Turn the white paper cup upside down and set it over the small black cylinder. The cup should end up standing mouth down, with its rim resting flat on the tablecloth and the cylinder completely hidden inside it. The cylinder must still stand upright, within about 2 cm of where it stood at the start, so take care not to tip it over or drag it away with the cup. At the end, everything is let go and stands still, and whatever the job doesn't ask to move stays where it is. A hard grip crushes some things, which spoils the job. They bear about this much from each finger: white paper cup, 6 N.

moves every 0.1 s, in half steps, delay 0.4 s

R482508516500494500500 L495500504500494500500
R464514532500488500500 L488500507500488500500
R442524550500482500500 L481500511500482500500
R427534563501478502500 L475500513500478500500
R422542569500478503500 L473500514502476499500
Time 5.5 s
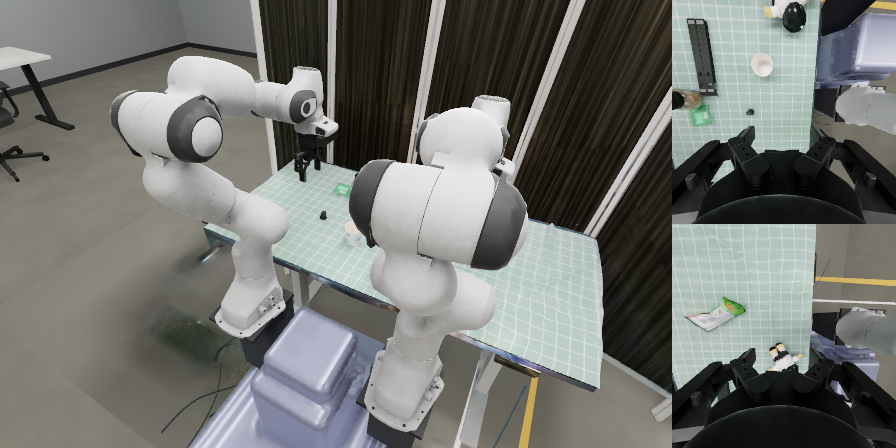C538 R586657446501600497453498412085e532571343 L477659507499600496454496411085e422570405

R440538554500484503500 L478500511502482499500
R441538555500486503500 L479500513503482500500
R438538558501486504500 L479500513503480500500
R430538566501484504500 L475502513503478500500
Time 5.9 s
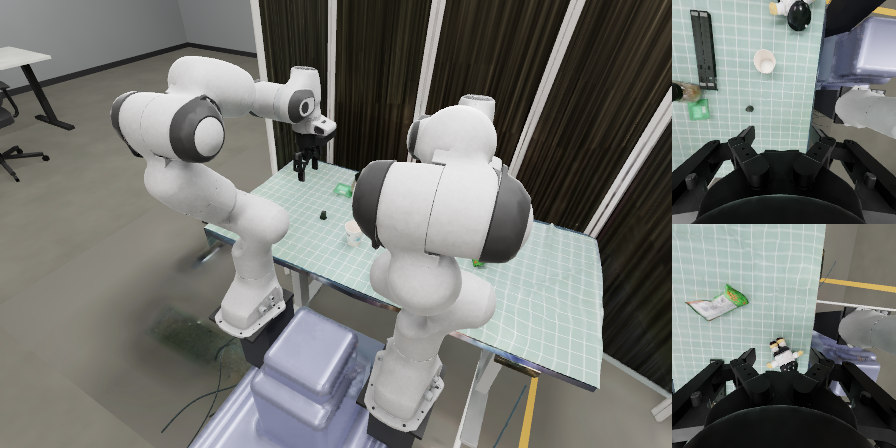C538 R579658452502600498461499408085e533570344 L475659508499600496460496408085e423570405

R441530555499488506500 L479502513503482500500
R441532558498486504500 L478502514503482500500
R437534563498486504500 L475504513503480500500
R427538570500484503500 L472504516503478500500
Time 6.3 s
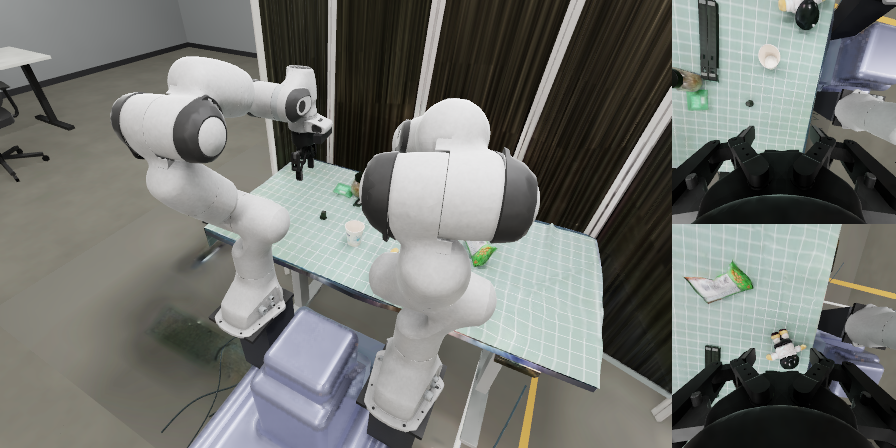C538 R571663459503600498470499405085e536568349 L472658509500600497468497405085e424570404

R438532558498488504500 L477504512501482502500
R436536559498488504500 L475504513501482502500
R434538563499486506500 L476504515501480502500
R427542570499484506500 L473504517501478502500
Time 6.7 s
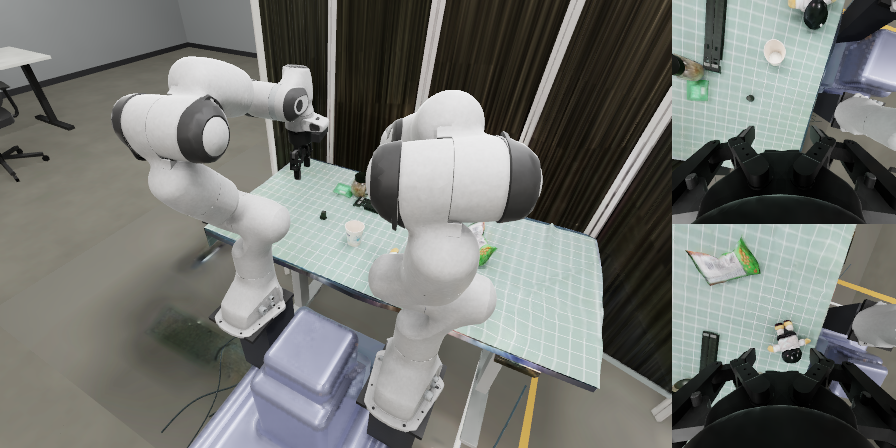C538 R563666466503600499478499402085e538566355 L470658510500600497476497403085e425570403

R438536558499488506500 L476504515502482503500
R436538559499486506500 L475504516502482503500
R434542563499486506500 L473504517502480503500
R426546569498484504500 L471504518502478503500
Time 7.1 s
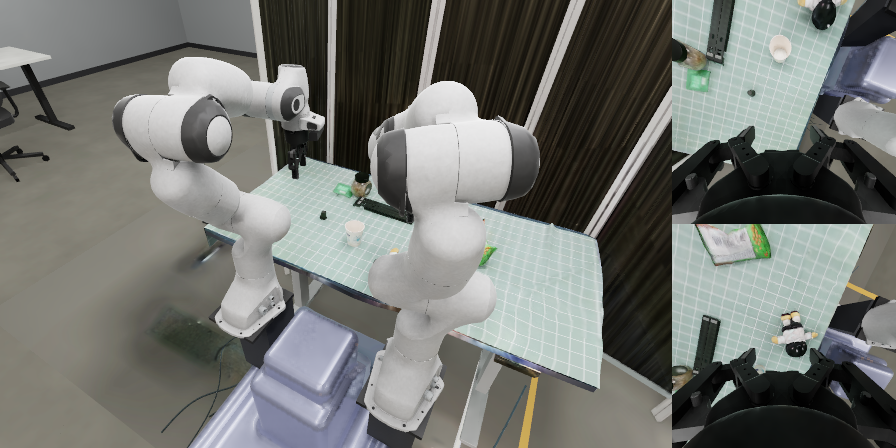C538 R555670473503600499486500401085e540564362 L467658512501600497485497401085e426570403

R440538556498486504500 L476504518502482503500
R438542558498486504500 L474504519502482503500
R439546562500484503500 L474506519501480502500
R433552568498482501500 L470506520501478502500
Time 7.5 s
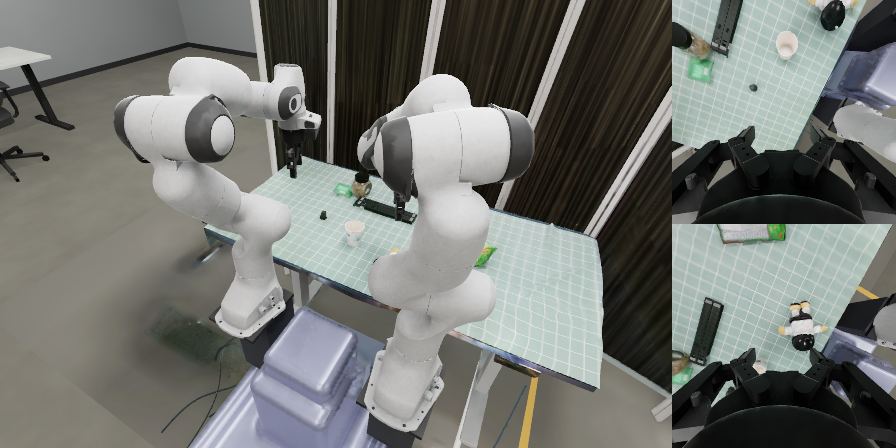C538 R546675480502600500495500400085e542563371 L464658513501600498493498400085e427570403

R447544556498486501500 L474506519501482502500
R445550557498484501500 L474506519502482503500
R443554561500484500500 L474506519501480504500
R437560566500482500500 L471506521501478504500
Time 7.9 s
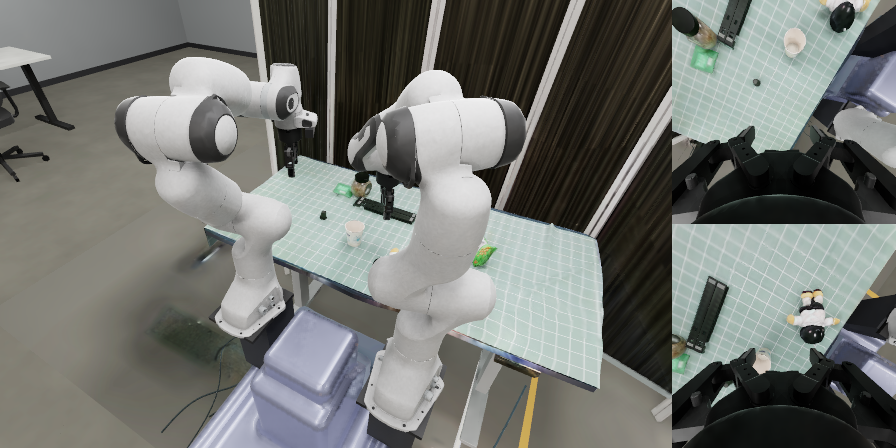C538 R539679486501600500501500400085e543563379 L462658514501600498500498400085e428570402

R446552554500486500500 L476508518500482503500
R451556551498486501500 L477506519500482503500
R457556546498486501500 L477506519500484503500
R462554543500488500500 L478506521500484503500
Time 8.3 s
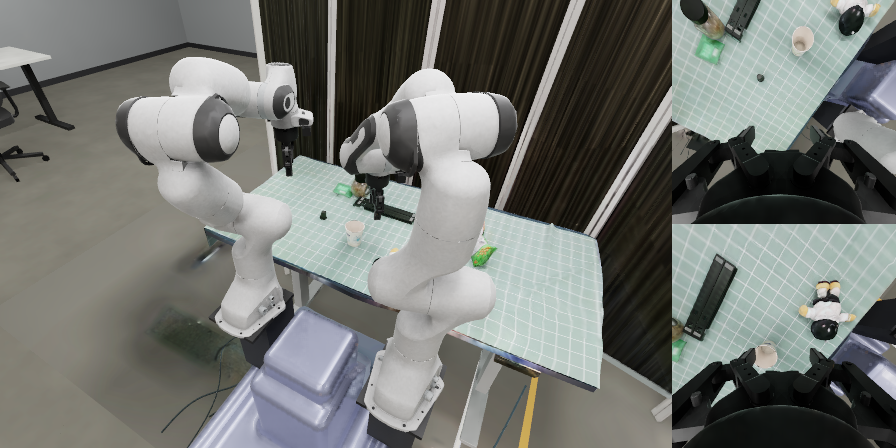C538 R530685493500600500511500401085e545564391 L459658516501600499510499401085e429570402

R464552539500488500500 L480506520500484503500
R466546535500490500500 L481506519501486504500
R474534529500494500500 L485506516501490504500
R479532525500494500500 L486506515500490503500
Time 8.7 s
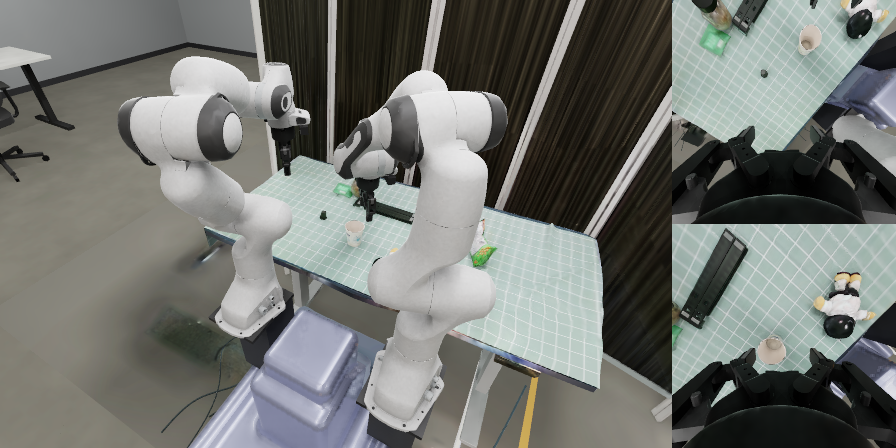C538 R524691499500600500519500402085e546566400 L456658517502600499518499402085e430570402

R485528521 L488506514500490503500
R486530518502494499500 L488506514500490503500
R486530515502494499500 L488506514500490503500
R486532515500492500500 L488506514500490503500
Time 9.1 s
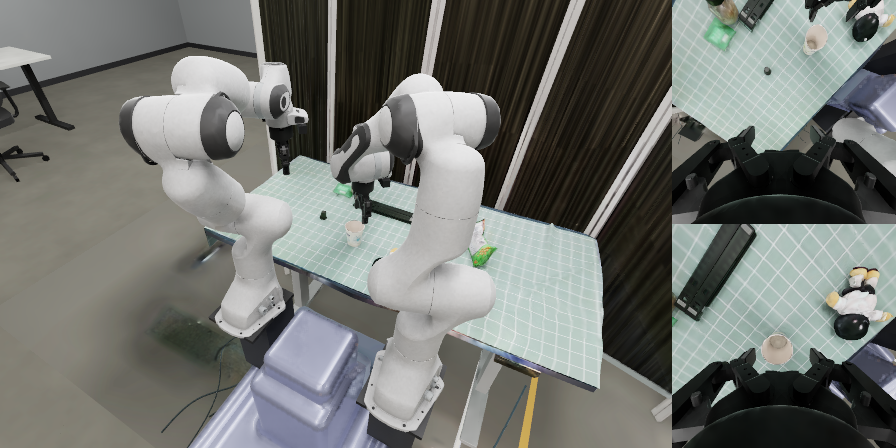C538 R521696502500600500524500403085e546569407 L455658518502600500523500403085e431570402

R486532515500492500500 L488506514500490503500
R488526514500494500500 L489506513500492503500
R489520513 L489506513500494503500
R489514513 L491506511
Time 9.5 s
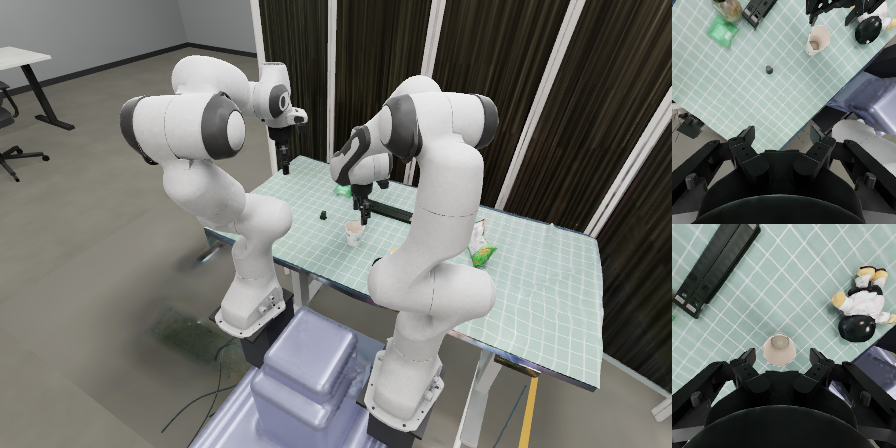C538 R520699503500600500526500404085e546570409 L454658518502600500526500403085e431570402

R492512513 L493506510
R492510513 L493506510
R493510510 L495504506
R495510506 L496502505
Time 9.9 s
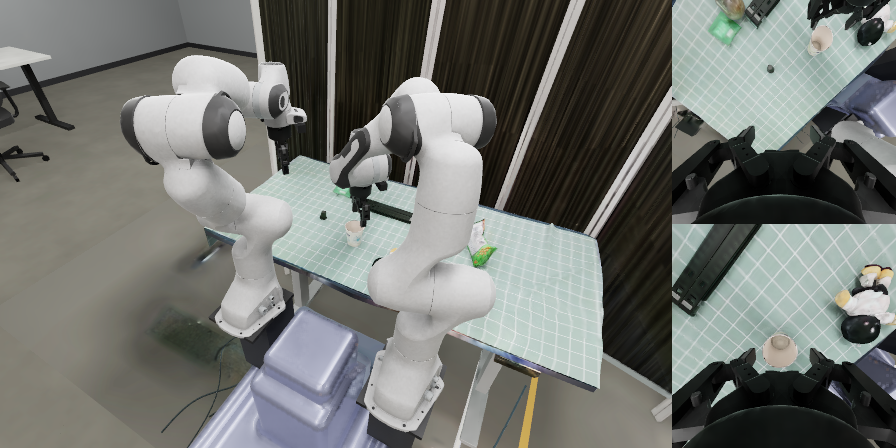C538 R519701503500600499528499404085e547571411 L453658519502600500528500404085e432570403

R498506504
hold
hold
R502496499
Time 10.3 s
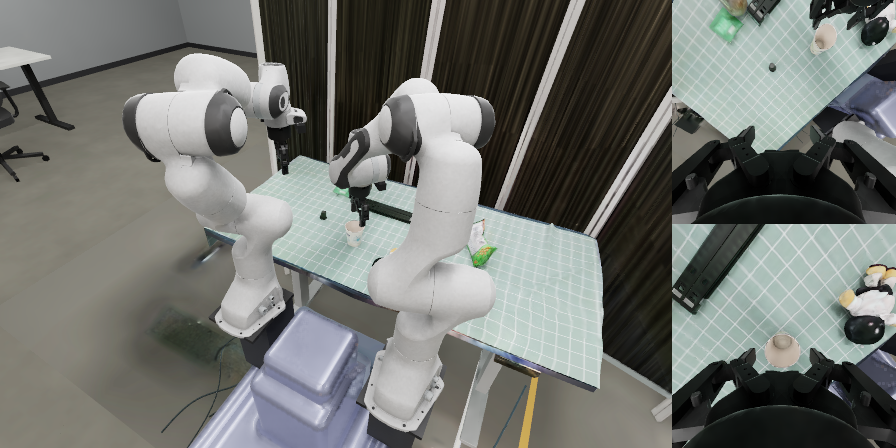C538 R518702504500600500529500404085e547571413 L452659520500600500530500405085e432569404

R503496498
R503498498
R503498498
R503498498
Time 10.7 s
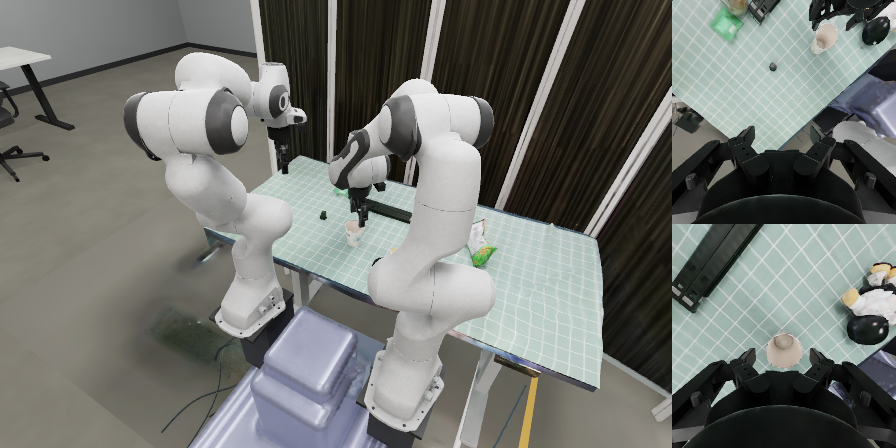C538 R518703505500600500529500404085e547572414 L452659520500600500530500405085e432569405

R502498496
R500498497
R500498497
R500498497
R500498497
R500496497
R500496497
R502498496
R502498496
R502500496
R502500496
R502500496
L500502497
L500502497
L500502497
L500502497
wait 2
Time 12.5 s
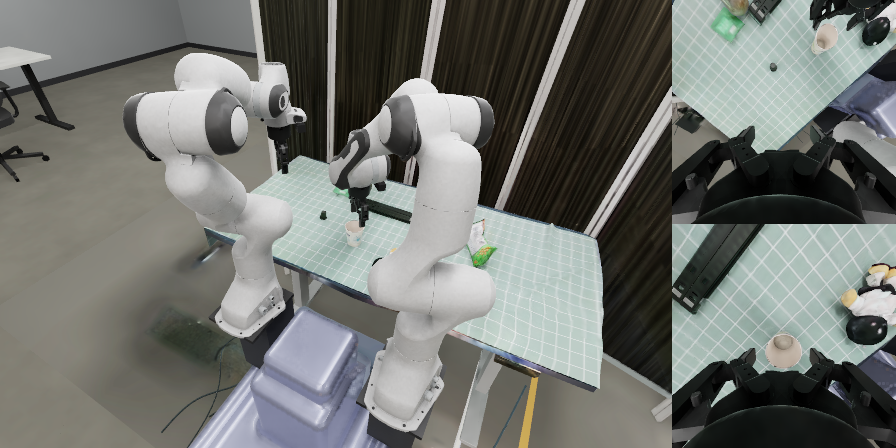C538 R518702505500600500529500404085e547572413 L452659520500600500530500405085e432569405

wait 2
R490508497
R481516491
R482532493
R485546496
R491548501
R495550506
R494548509
R494542512
R493538510
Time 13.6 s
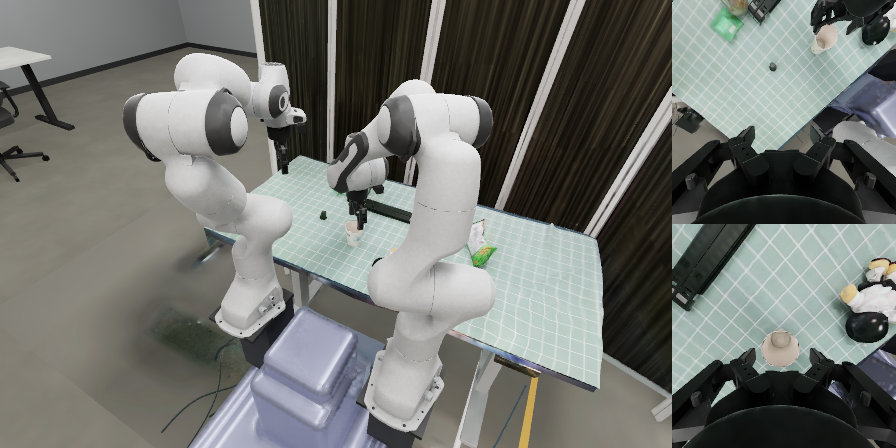C538 R517705503501600499529499404085e546572414 L452659520500600500530500405085e432569404

R491534511
R491532511
R491532511
R491530511
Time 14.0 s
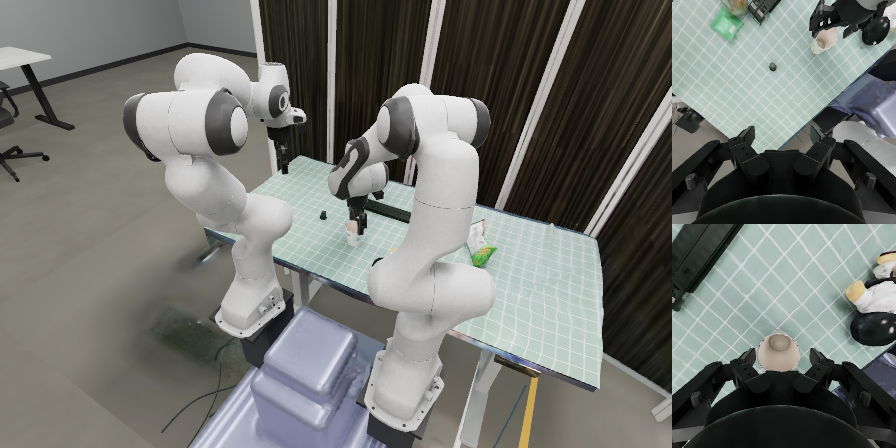C538 R517710502501600499529499404085e546574417 L452659520500600500530500405085e432569404

R493526510
R494520512
R494516512
R492514513
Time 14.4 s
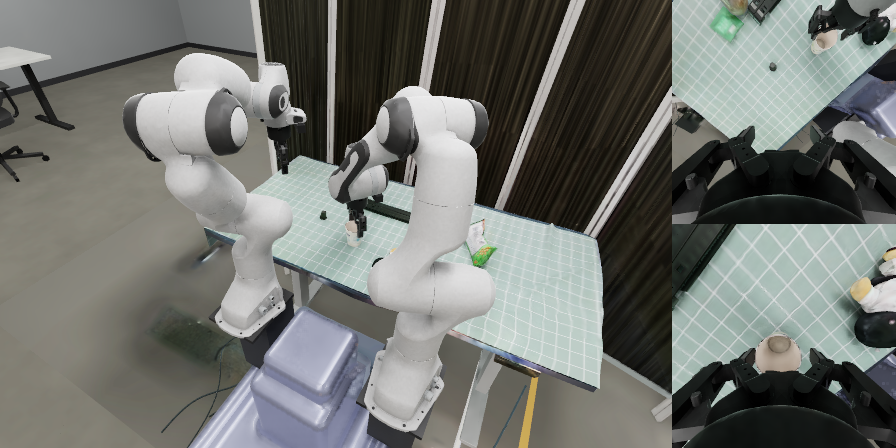C538 R517713502501600499529499404085e546575418 L452659520500600500530500405085e432569404

R492514513
R492514513
R494512512
R495510511
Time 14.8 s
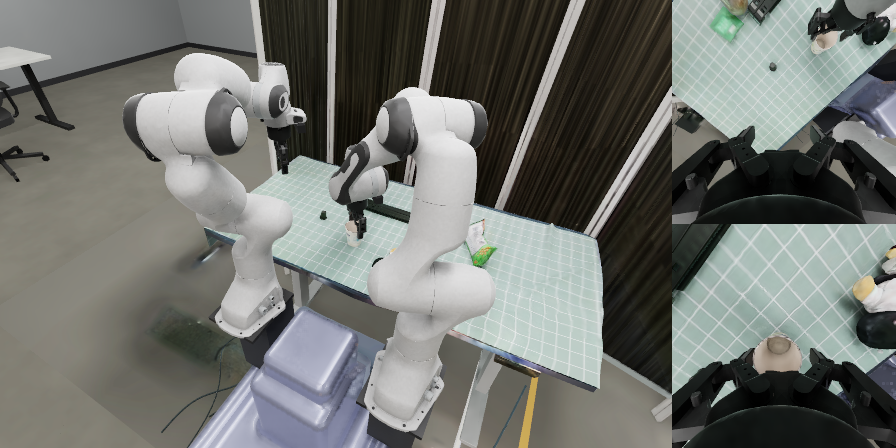C538 R517714502501600499529499404085e546575419 L452659520500600500530500405085e432569404

R497504510
R498500507
hold
hold
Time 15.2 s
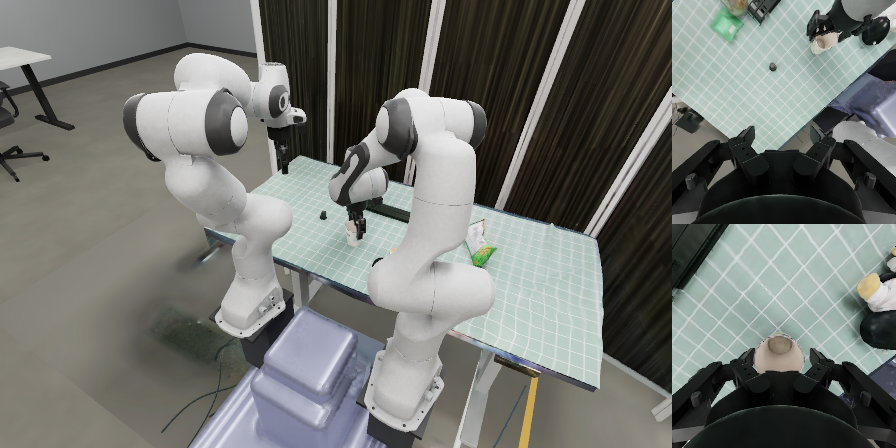C538 R516715503501600500529499404085e546576420 L452659520500600500530500405085e432569404

hold
R502498496
R502498496
R502498496
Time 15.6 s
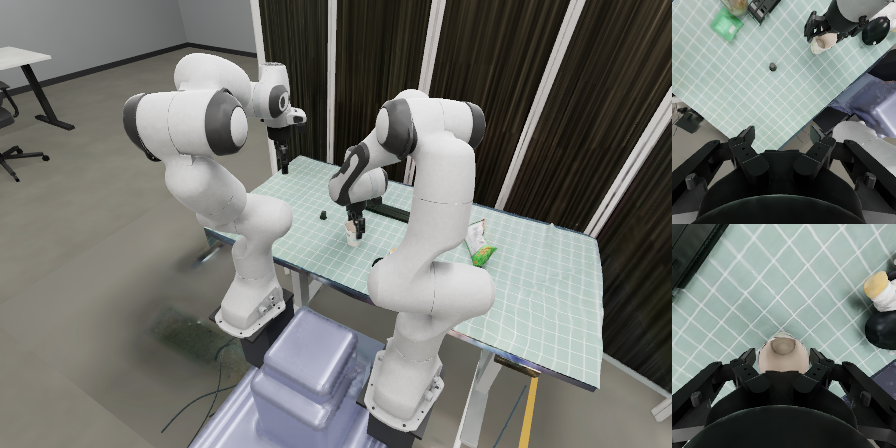C538 R516716504500600500529500404085e547577422 L452659520500600500530500405085e432569404

R502498496
R502498496
R502498496
R502498496
R502498496
R502498496
R502498496
R502498496
R502498496
R502498496500500500479 L504502502497500492500
R502498496500500500479 L509504506491500484500
R502498496500500500483 L519510513484500472500
R500498497500500500493 L531514519479500461500
L539514526475500456500
L544514533474500454500
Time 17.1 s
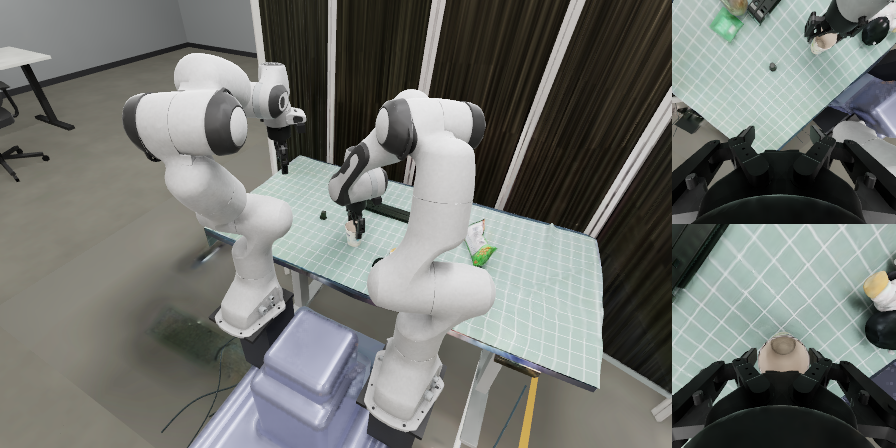C538 R516716504500600500529500404076e547577422 L452659520501600500530499405085e432569405

R500494500 L548514535473500456500
R500490500 L549514536471500454500
R498480501504500509500 L549516533471500454500
R498472501509500519500 L549516533474502454500
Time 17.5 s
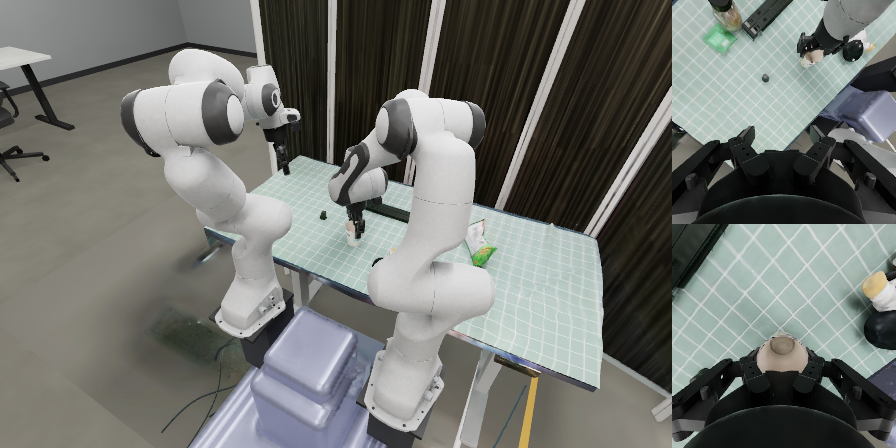C538 R516716504500600500529500404064e547576421 L455661520518598492528487405085e429567410

R496460501516500533500 L548516529474502454500
R497452502523498542500 L549514526474500454500
R500448500527498547500 L551514522474500454500
R504448499529498546500 L550512521474500454500
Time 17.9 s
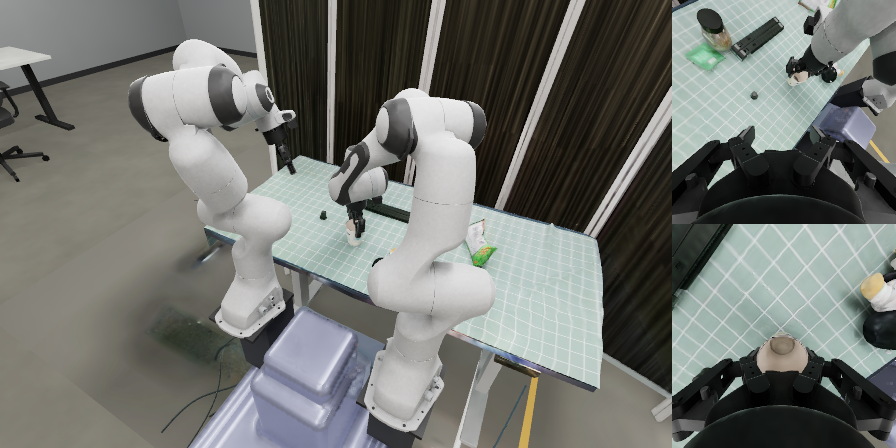C538 R516714504499600500529501404064e547576420 L461664522540590480523469408085e429564423

R504448499530498545500 L550512518476500453500
R504448502530498545500 L550512518476500453500
R504448505532498544500 L548512515476500453500
R504448509532500544500 L548512515477500455500
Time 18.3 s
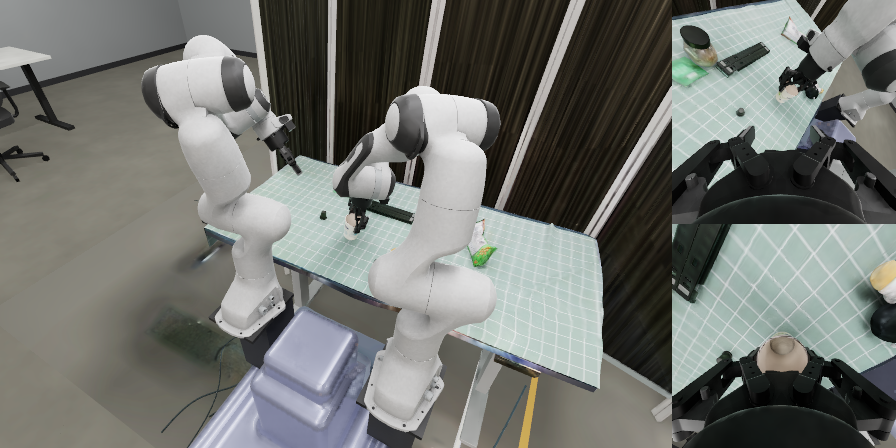C538 R514708504478597509526515405064e551572414 L468666522558575469514453413085e431563436

R503446510532500544500 L548512512477500455500
R497444510530498545500 L547512510477500455500
R495442511530498548500 L546510509477500452500
R495440514531498549500 L544510510477498452500
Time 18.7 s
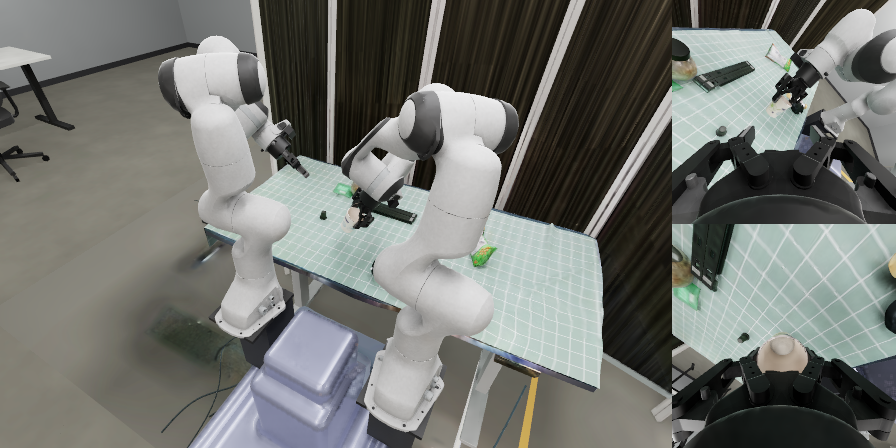C538 R514700503456587521520533408064e556569408 L474668521573556461502441419085e434563448

R495438514533500548500 L541510509477498452500
R495438514533500548500 L539510509477496452500
R494438512533502548500 L539510509478496457500
R492436513531502549500 L540510508482496461500
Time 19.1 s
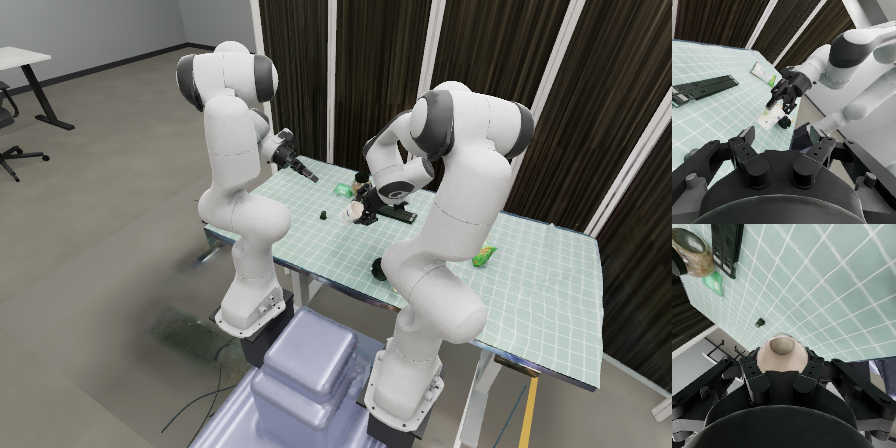C538 R514693504437571532510548413064e561568404 L482669518583534455487433427085e438566461

R492436516531502549500 L542508507487496472500
R491436519532504551500 L544506505494498482500
R491436521533504555500 L544502503497496490500
R494438522534506557500 L544498500499496491500
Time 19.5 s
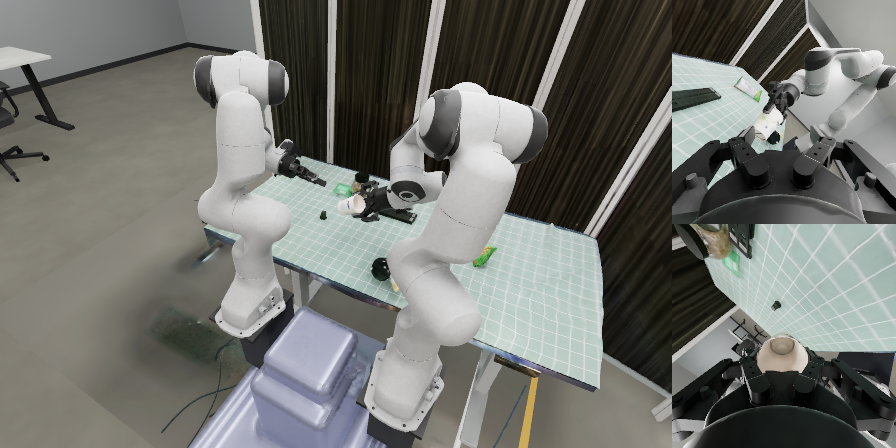C538 R513685504423550539498560420064e565568402 L488669516587511452473429435085e443571472

R498448524531506552500 L546498496500496493500
R502456526526508546500 L547500493501496494500
R504466526520508535500 L539502496502494496500
R506474528515508524500 L536504496503494498500
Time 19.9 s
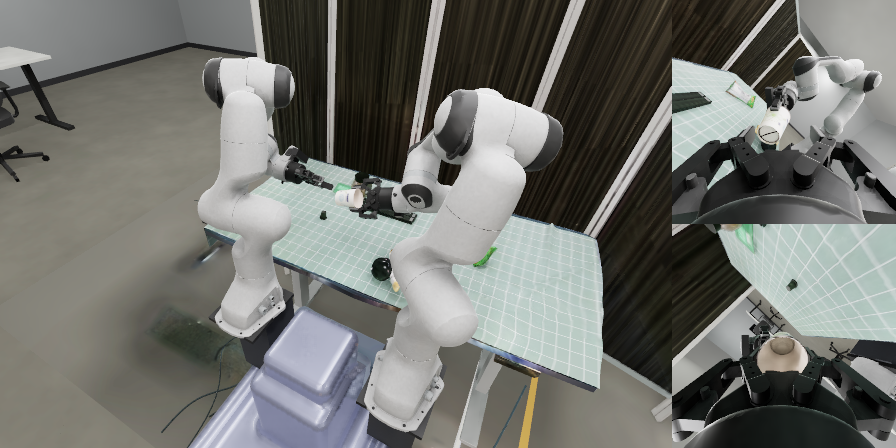C538 R511677504413527542485567427064e572570402 L493671514587502451468428438085e445574477

R508478529512508516500 L533502498502492499500
R509480526510508510500 L530502498502492499500
R509482526510508507500 L530500498502492499500
R510484525509508506500 L526500501502494499500
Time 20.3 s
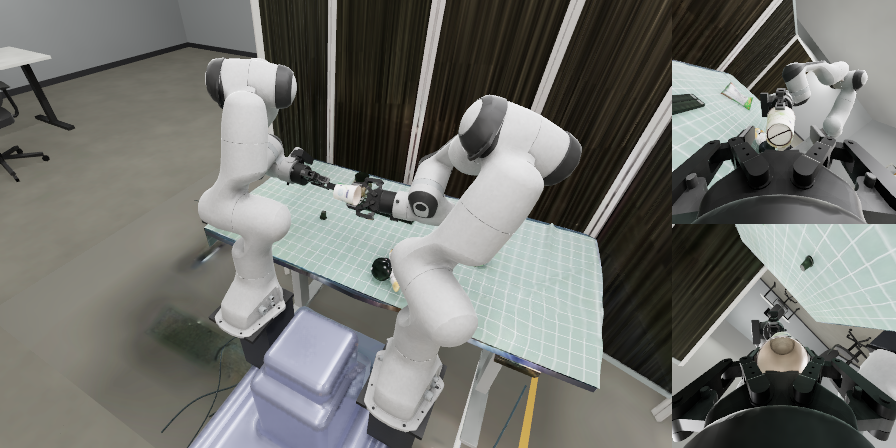C538 R510673504410507544473569433064e584576404 L498671512587500450466428439085e446574477

R508486521506506505500 L527500500504494499500
R508490514504504505500 L528500502504494499500
R503496508 L528500502504492499500
L524498502502492499500
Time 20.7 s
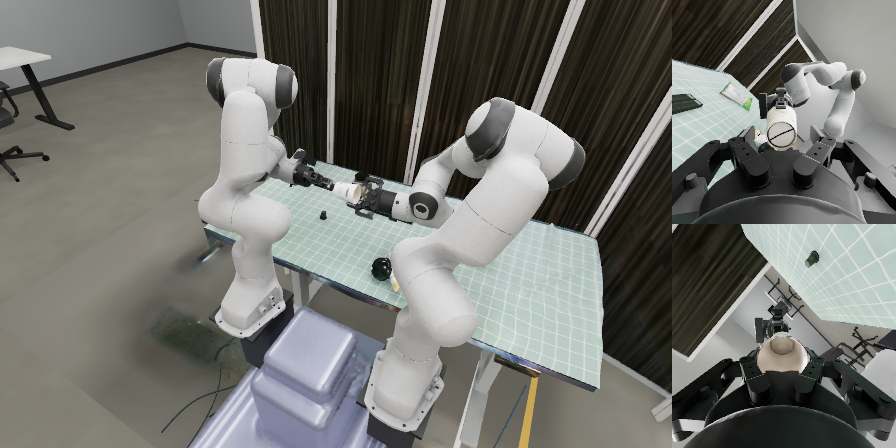C538 R510673504410504544470569434064e587578405 L500671511587500451466428440085e447574477

L518500504502492499500
L515500507502492499500
L513500508503492500500
L514500509503494500500
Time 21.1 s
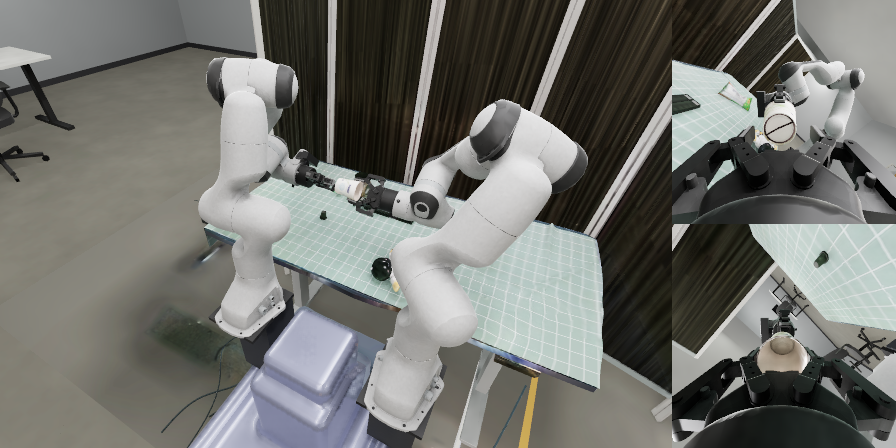C538 R511671507412500547467570437064e589579405 L502671510587500450465428439085e447573476

L512498506
L507498502
hold
hold
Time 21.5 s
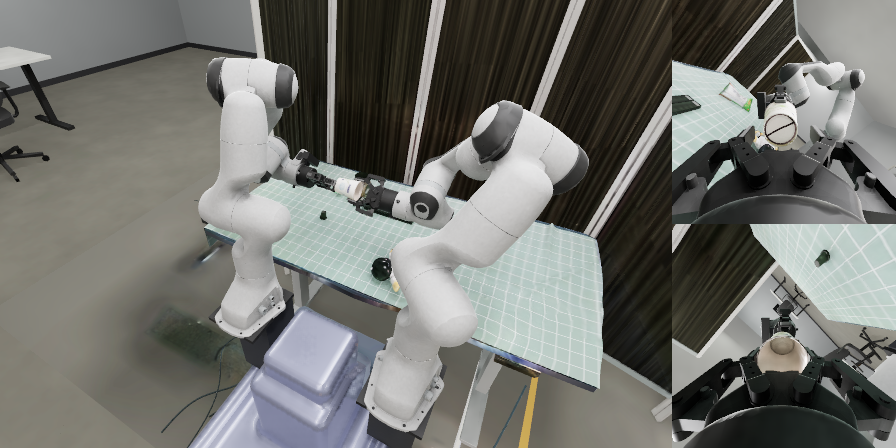C538 R511671507412499547466570438064e590580405 L503671510588500452466428439085e447573475

hold
hold
hold
hold
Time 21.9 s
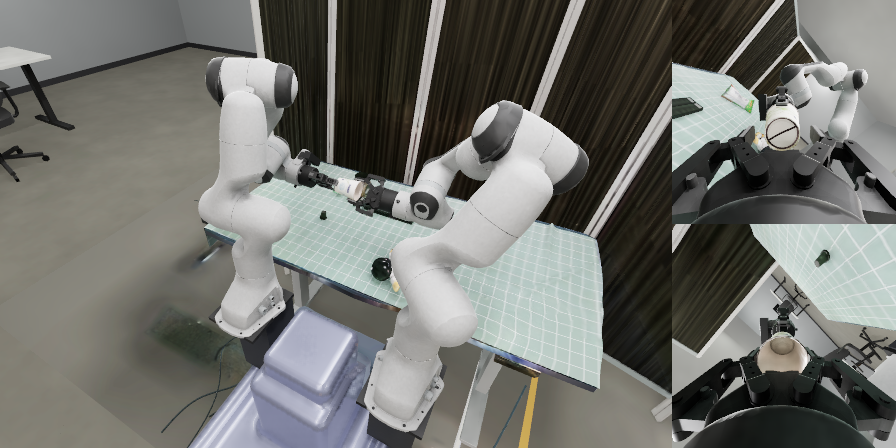C538 R511671507412499547466570438064e590580405 L505671510588500453467429438085e447573475

hold
hold
hold
hold
hold
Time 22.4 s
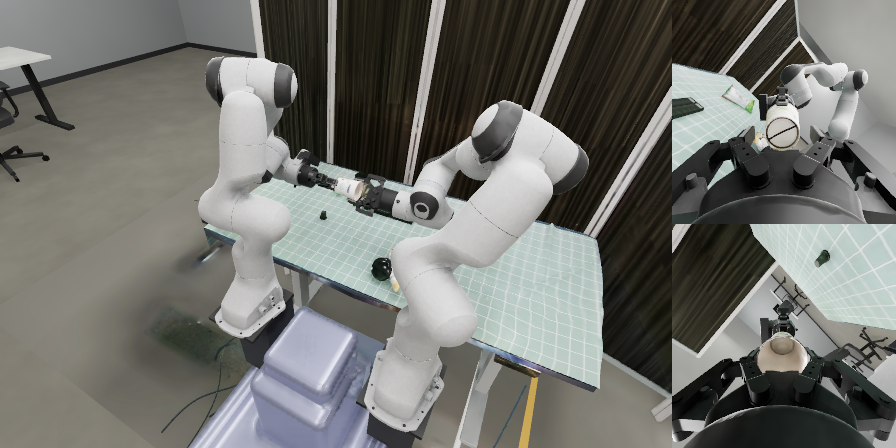C538 R511671507412499547466570438064e590580405 L504671510588500453467429438085e447572475

hold
hold
hold
hold
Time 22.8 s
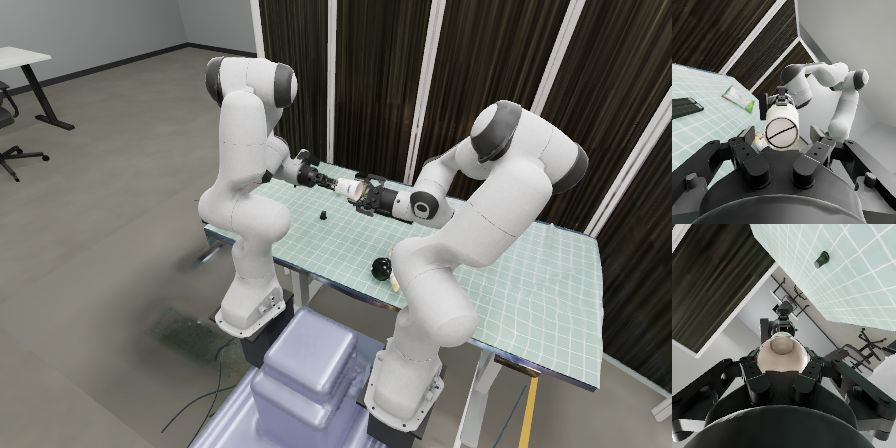C538 R511671507412500547467571438064e589580405 L504671510588500453467429438085e447572475

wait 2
L500498503500500500471
L500498503500500500471
L501496504500500500475
L499496506500500500485
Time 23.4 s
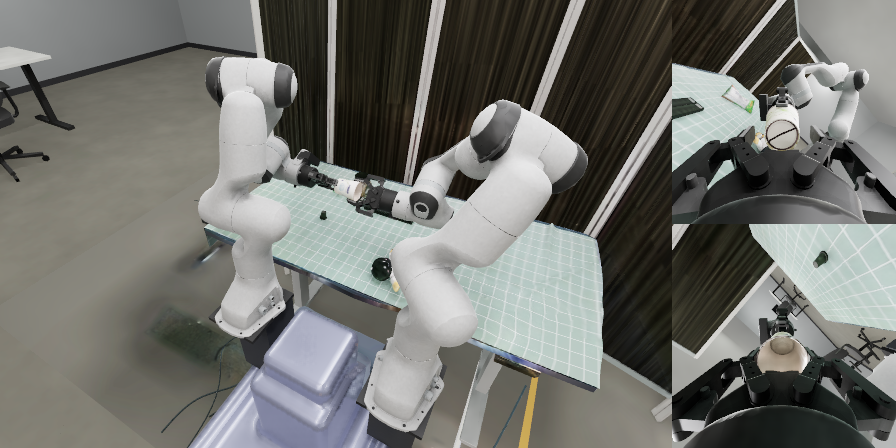C538 R511671507412500547467570437064e589580405 L504671510588500453467429438085e447572475

L499494506500500500495
L500494507
L505494504
L511494502
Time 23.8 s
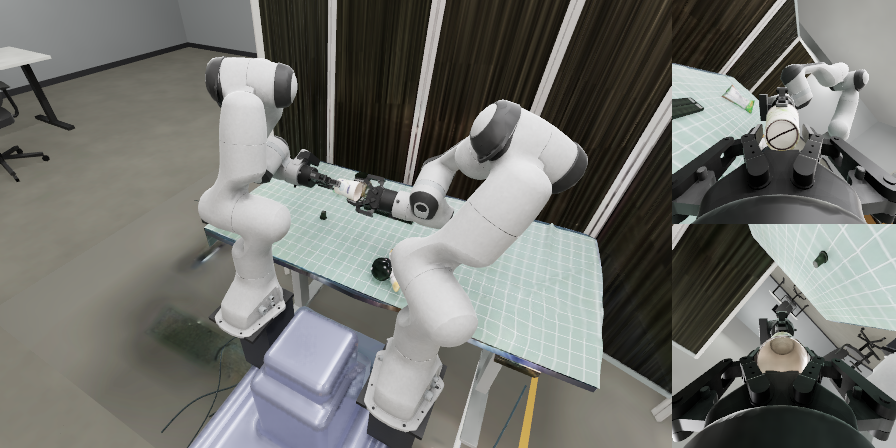C538 R511671507412500547467570437064e589580405 L504671510588500453467429438059e447572475

L516494498
L519494496
L521496495
L522496493
L518498494
L514498495
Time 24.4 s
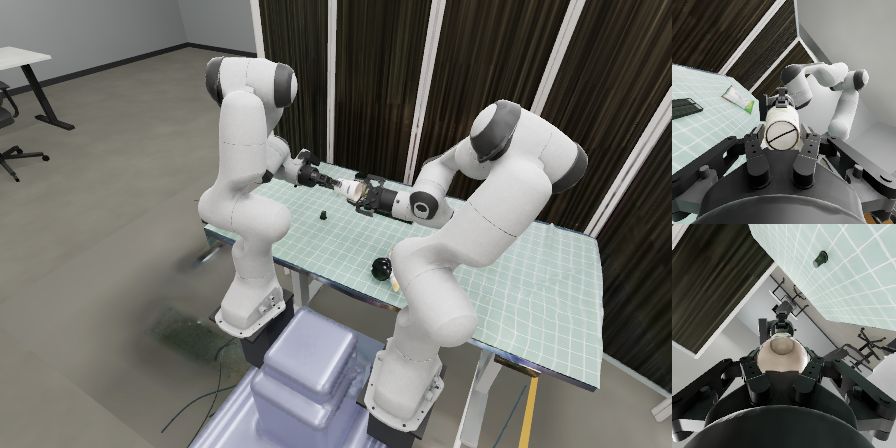C538 R511671507412500547467570437064e589580405 L505671510588500453467429438056e447572474

L512498496
L509498496
L509498496
L508500497
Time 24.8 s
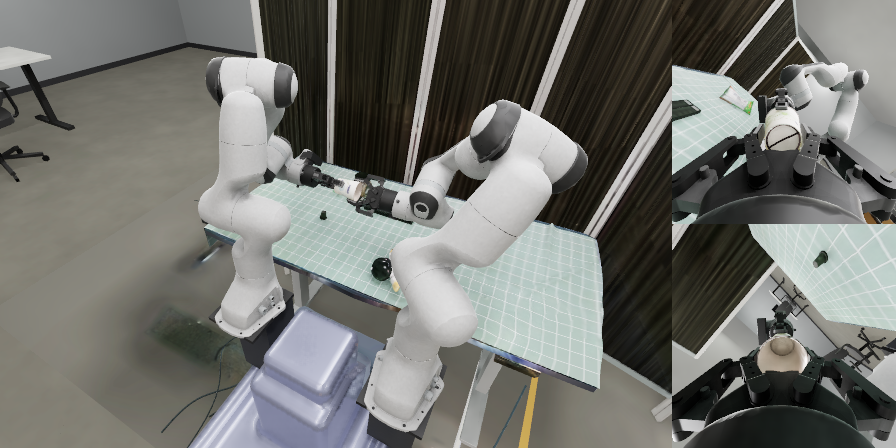C538 R511671507412500547467570437064e589580405 L507670510588499453466430438056e447572474

L506500498
L503498498
hold
hold
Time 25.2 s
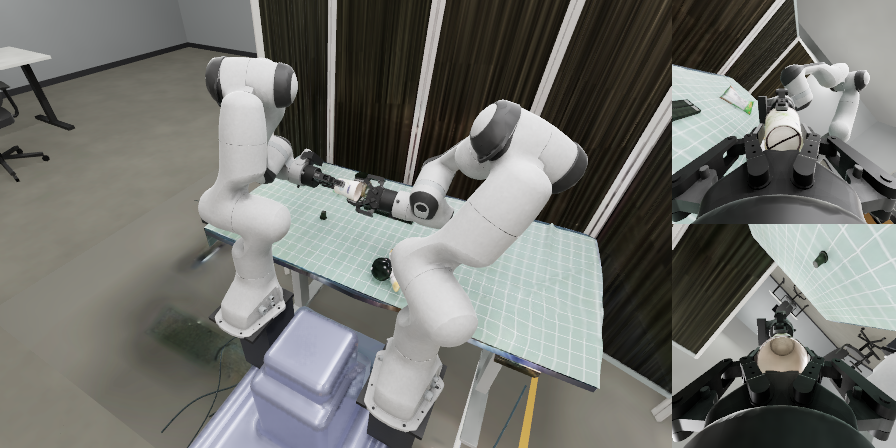C538 R511671507412500547467570437064e589580405 L507670510588500453467429438056e447572474

hold
hold
hold
hold
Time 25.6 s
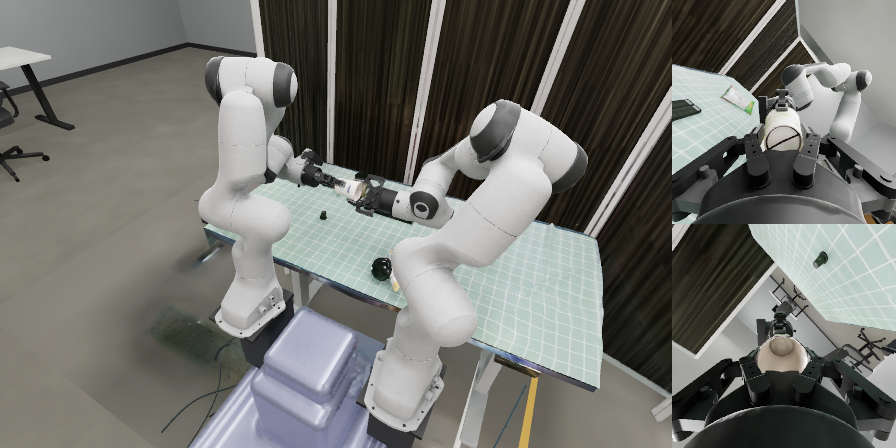C538 R511671507412500547467570437064e589579405 L508670510589500453467429437056e447572473

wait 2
R500498500501500502521
R500498500501500502521
R500498500501500502517
R500498500501500502508 L498500504
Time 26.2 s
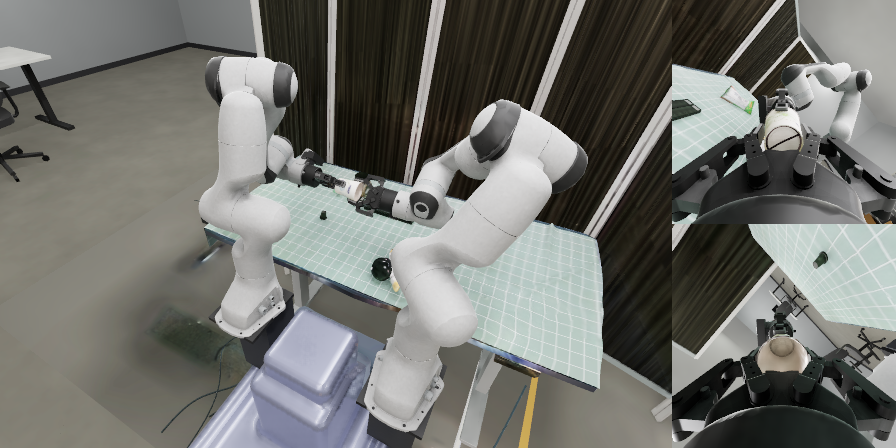C538 R511671507412500547467570437064e589579405 L508670509588501453467429437056e448572473

L496500505
L496500505
L496500505
L496500505
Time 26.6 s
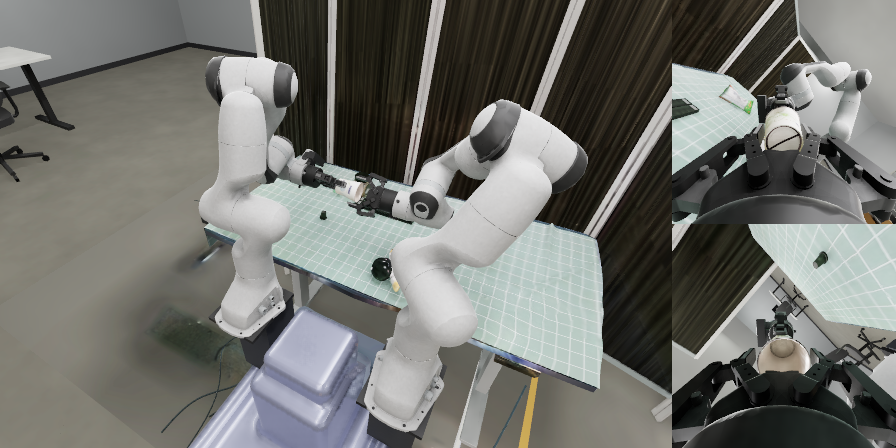C538 R511671507412500547467570437085e589579405 L509670509588500453467429438056e448572473

L496500505
L498500504
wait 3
R520500490
R540498481
R567496466 L497498502
R585496450 L491498504
R578500448 L491498504
R578496443495498494500 L481500509500498507500
R574490439494496492500 L474502512500496517500
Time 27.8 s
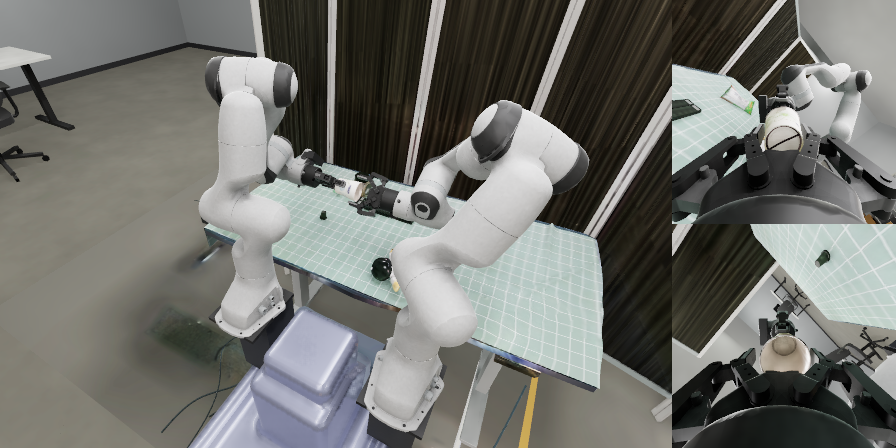C538 R513670507412498547465570438085e590579404 L508670509589500454468429437056e448572473

R553492447494494492500 L475502510500496517500
R543496451493494490500 L468506514502492530500
R531496455491494491500 L461512511503490542500
R517500463491492491500 L455516510505486551500
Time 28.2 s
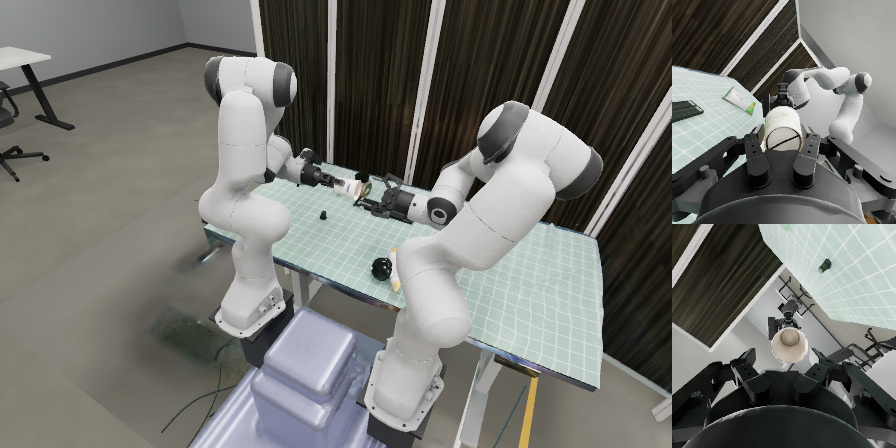C538 R525668503413495549462571441085e590577398 L507670511589501455469429437056e447571472

R508506470491494491500 L454514509504484554500
R501510474491494491500 L456514505506482555500
R498512477492494493500 L458518503506482555500
R496510478492494493500 L460522502506482555500
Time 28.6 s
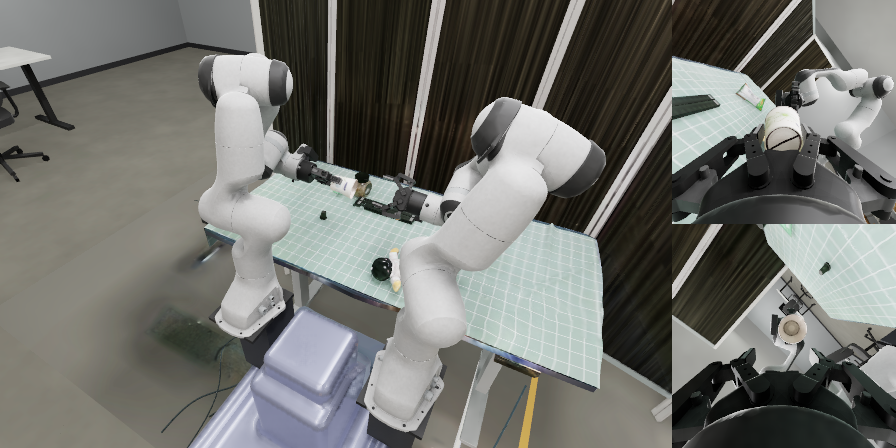C538 R533665499413495549462571441085e586574394 L503671516591513460482426435056e444569468

R499510478494494495500 L462526503506484555500
R500508483494496495500 L465528503506484555500
R501506487495498496500 L466530505506484555500
R500504493 L468532506506482555500
